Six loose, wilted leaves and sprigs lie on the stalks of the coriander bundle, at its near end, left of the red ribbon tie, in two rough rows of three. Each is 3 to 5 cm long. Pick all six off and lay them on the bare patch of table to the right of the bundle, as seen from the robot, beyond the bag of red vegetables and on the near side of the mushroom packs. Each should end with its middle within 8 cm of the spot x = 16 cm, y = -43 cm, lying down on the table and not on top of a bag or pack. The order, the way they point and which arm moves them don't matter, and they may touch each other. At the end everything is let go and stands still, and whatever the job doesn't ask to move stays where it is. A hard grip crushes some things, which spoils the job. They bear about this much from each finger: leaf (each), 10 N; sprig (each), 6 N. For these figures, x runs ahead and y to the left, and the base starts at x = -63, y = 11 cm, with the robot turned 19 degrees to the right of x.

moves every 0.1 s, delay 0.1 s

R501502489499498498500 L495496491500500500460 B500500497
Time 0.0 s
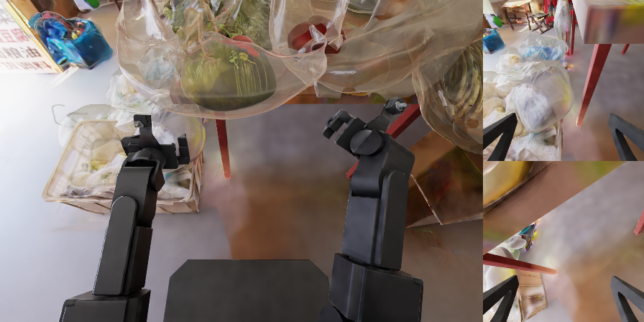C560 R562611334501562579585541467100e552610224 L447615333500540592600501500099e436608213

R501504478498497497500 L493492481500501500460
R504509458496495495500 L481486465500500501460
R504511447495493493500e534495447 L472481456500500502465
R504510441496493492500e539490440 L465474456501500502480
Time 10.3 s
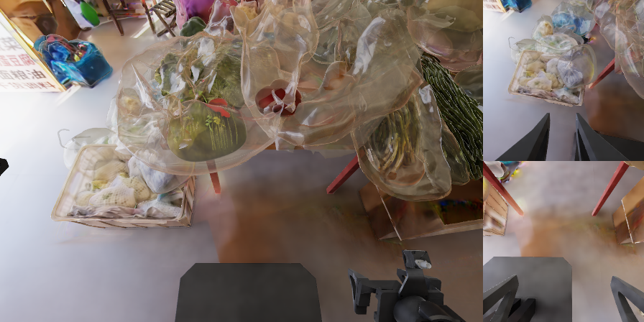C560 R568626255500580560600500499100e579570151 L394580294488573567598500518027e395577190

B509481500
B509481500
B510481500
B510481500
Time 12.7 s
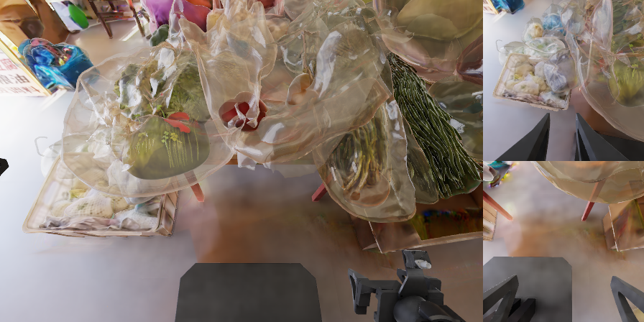C560 R565622258500580560600500499100e576565153 L391576296488573567598500518027e392573193

B510482500
B510482500
B509482500
B509481500
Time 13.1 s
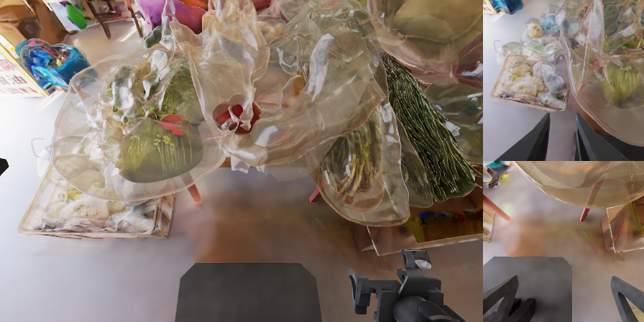C560 R565625257500580560600500499100e575568153 L391578296488573567599500517027e391575193

B509481500
B510481500
B510481500
B510481500
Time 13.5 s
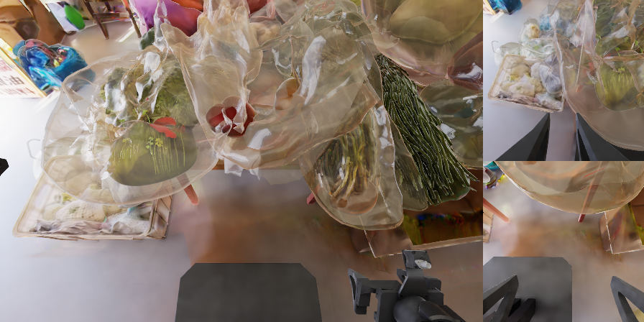C561 R572626260501580560600500499100e583569155 L399579300488573567599500517027e399577196

B510481500
B510481500
B510481500
B510481500
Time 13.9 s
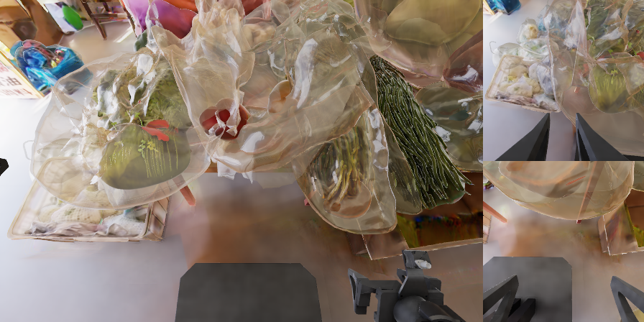C561 R570626256500580560600500500100e582569152 L396580294487573567598500519027e397577190

B509481500
B509481500
B509481500
B510482500
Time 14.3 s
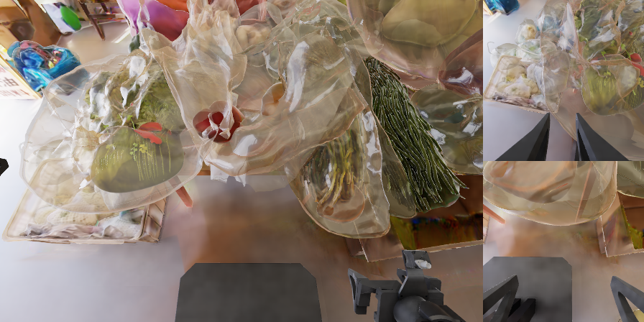C560 R570626257500580560600500500100e582570153 L396580294487573567598500518027e398577190

B510482500
B510482500
B510481500
B509481500
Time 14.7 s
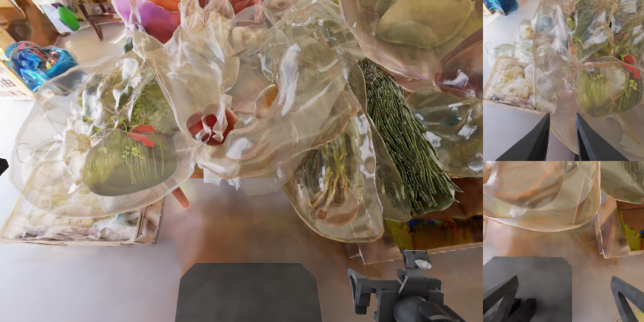C560 R567630254500580560600500499100e578573150 L393584293488573567598500518027e394581189

B509481500
B510481500
B510481500
B510481500
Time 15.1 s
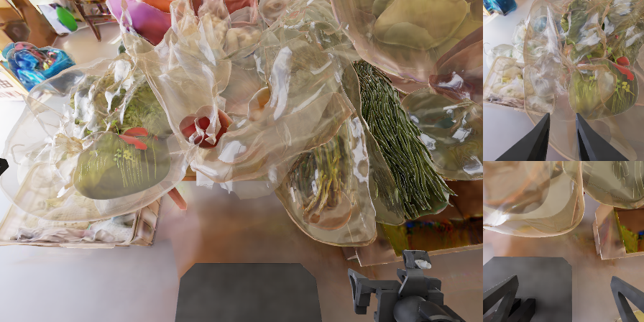C560 R567628260499580560600500501100e579571156 L392582295487573567598500519027e395579192

B510481500
B510481500
B510481500
B509481500
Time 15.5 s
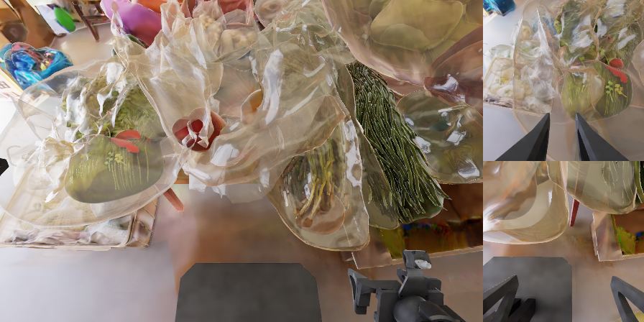C560 R570627255500580560600500500100e581570150 L395581292488573567598500518027e397578188

B509481500
B509481500
B510481500
B510482500
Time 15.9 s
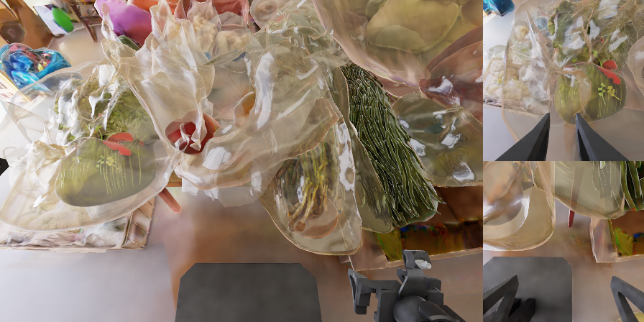C561 R569628254501580560600500498100e579571150 L395582294488573567599500517027e395579191

B510482500
B510482500
B510481500
B510481500
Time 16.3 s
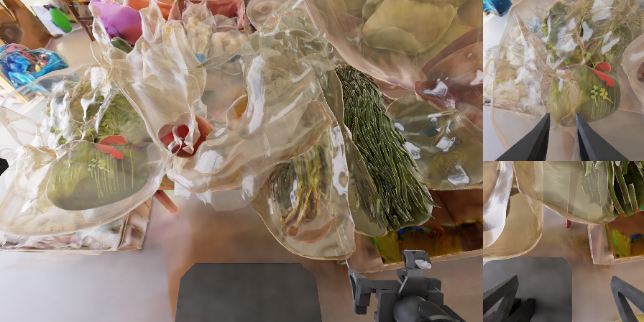C560 R569627258500580560600500500100e581571154 L395581296488573567598500518027e396578192

B509481500
B509481500
B509481500
B510481500
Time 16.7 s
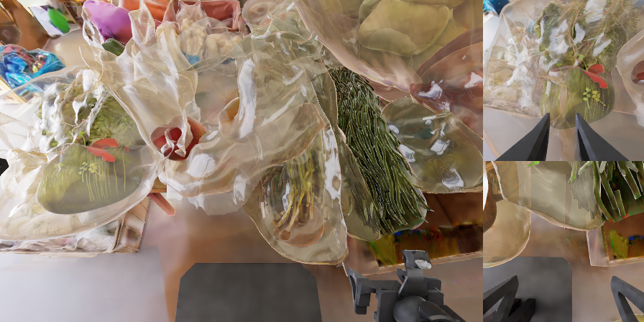C560 R569625257500580560600500500100e581568153 L395578294487573567598500518027e396575191

B510481500
B510481500
B510481500
B510481500
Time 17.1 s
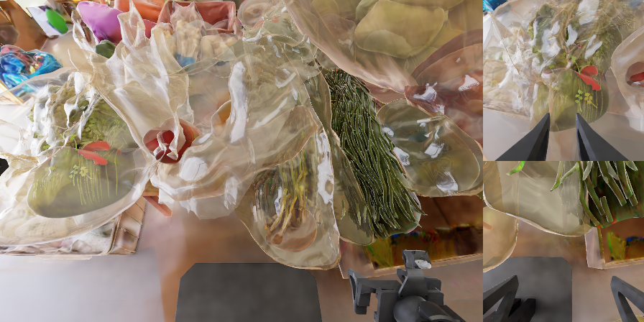C560 R569627257500580560600500500100e581570153 L395580294487573567598500518027e396578191

B507486500
B505490500
B503494500
hold
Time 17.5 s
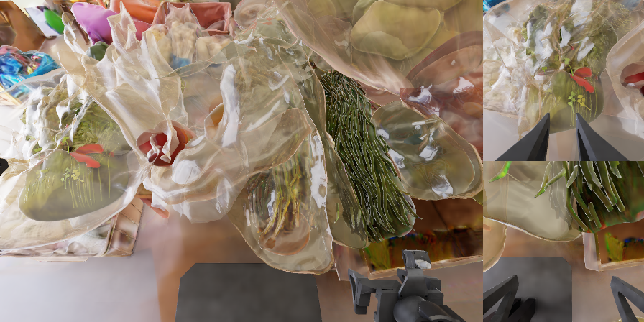C560 R570629255500580560600500500100e581572151 L396582294488573567598500518027e397580190

hold
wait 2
L497502508498496499500
L494505517495492498500
L493508534492489495500e471490551
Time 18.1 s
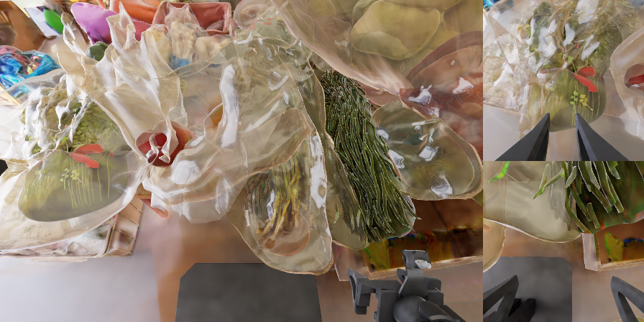C560 R569623257500580560600500499100e580566153 L394578296485575564597500523027e394574196

L487511544489484495500e464482566
L482513551485483497500
L483517556485479493500
L483517547485478493500e460435580
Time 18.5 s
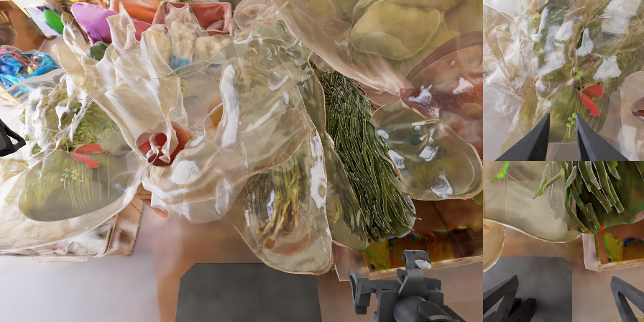C560 R569623257500580560600500499100e580566153 L391584313480586547588494548027e385569221

L476510532482480499500
L478517525489488501500
L485529524495496501500e504495526
L493537509496496498500e505504511
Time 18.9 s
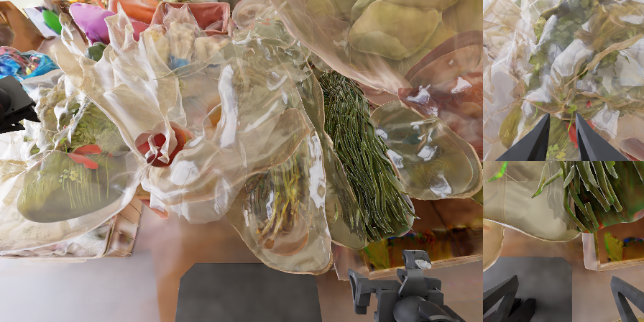C560 R569623257500580560600500499100e580566153 L386590327477593529576499566027e376552245

L495526504498498501500
L497512502
L499506499
L498503498
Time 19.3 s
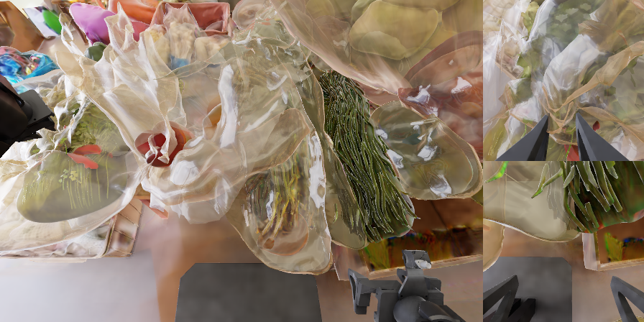C560 R569623257500580560600500499100e580566153 L385598330476593527574500567027e378554247

L498502498
L498502498
L498502498
L498502498
L499501498
hold
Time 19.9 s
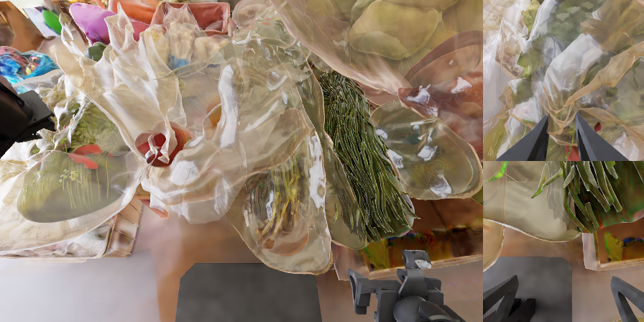C560 R569623257500580560600500499100e580566153 L384599330476593526574500567027e378555247

hold
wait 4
L500501498
L500504497
L502505496
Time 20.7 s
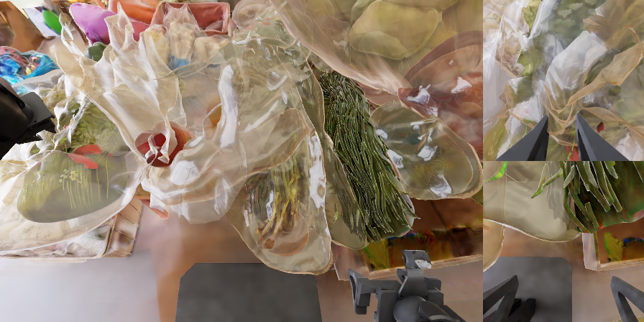C560 R569623257500580560600500499100e580566153 L384600329476594526574500568027e378555247

L503504496e496491501
L504503498500500499500e495489502
L500497499
L500496502
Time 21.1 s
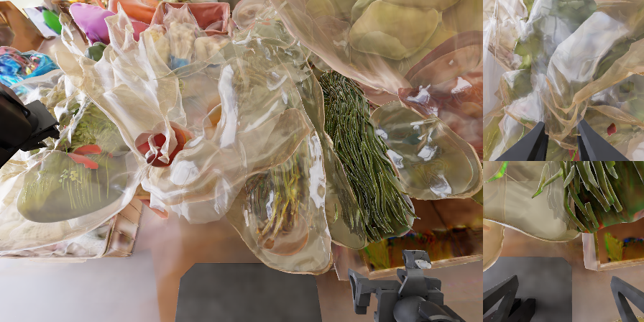C560 R569623257500580560600500499100e580566153 L385603327478594524573499569028e377554246

L501496503
L502496502
L502496502
L502496502
L501499502
L500500500500500500500
hold
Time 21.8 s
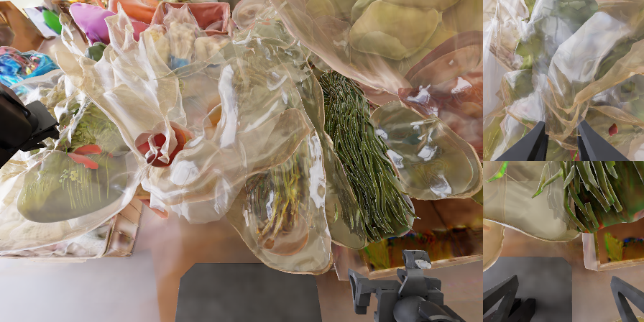C560 R569623257500580560600500499100e580566153 L385603327477594524573500569028e377554246

hold
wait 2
L501499501
L501499500500501500481
L501499501500501500481
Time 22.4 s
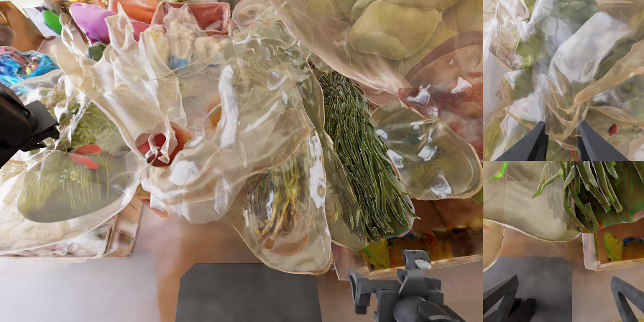C560 R569623257500580560600500499100e580566153 L385603327477594525573500569023e377554246

L500499500500500501492
L499498500
L499498501
L499497501
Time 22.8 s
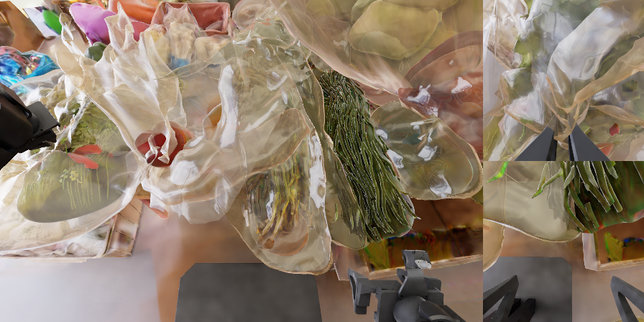C560 R569623257500580560600500499100e580566153 L385604326477594524573500568010e377554246

L499497501
L499497501
L500498501
L500498501
L500498501
L500498501
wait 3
L500494500
L500489500
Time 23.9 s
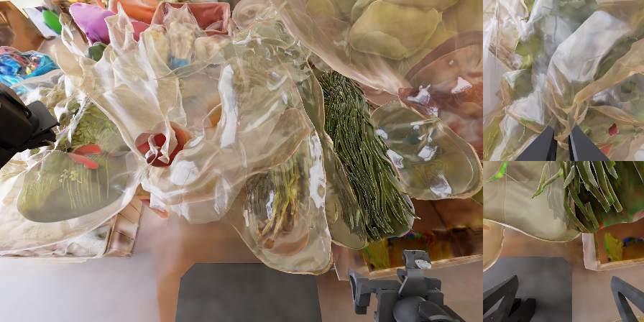C560 R569623257500580560600500499100e580566153 L385603327477594524573500568010e377553246

L500478501
L501470501
L500469502e490470505
L500472502e490469505
